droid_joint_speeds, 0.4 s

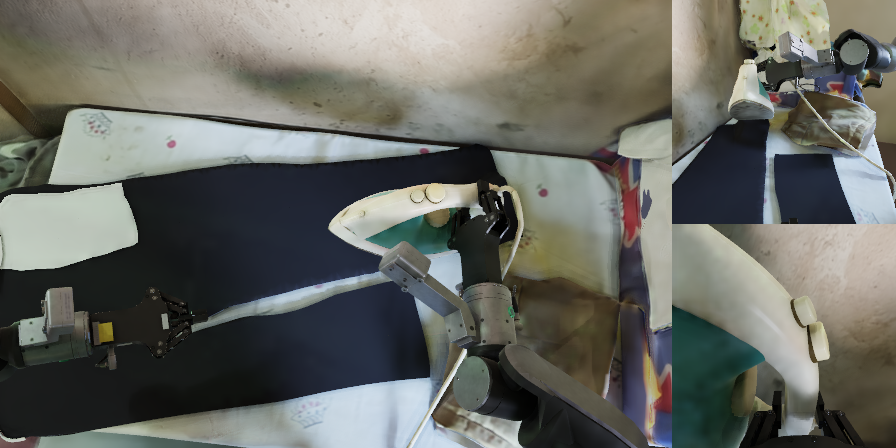R joints 16 46 -53 -129 0 58 -27, 468 -123 198, 97 7 -24, 24 -52 82, 28. L joints 26 102 31 -106 -66 -48 -40, 277 222 147, 30 -92 -27, -95 -31 1, 0. Camera 171 29 948, 30 3 -95, 11 -99 0

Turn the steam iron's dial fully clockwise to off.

[-0.37, -0.32, 0.61, 0.08, 0.35, 0.04, -0.25, 1.00, 0.00, 0.00, 0.00, 0.00, 0.00, 0.00, 0.00, 1.00]
